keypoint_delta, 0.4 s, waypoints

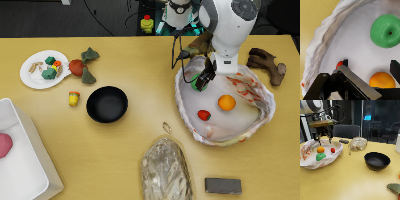R 219 684 433, -5 100 -2, 70 5 71, 68. Camera 818, 0 88 47, 100 0 0

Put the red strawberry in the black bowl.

R500504409522505491502496520
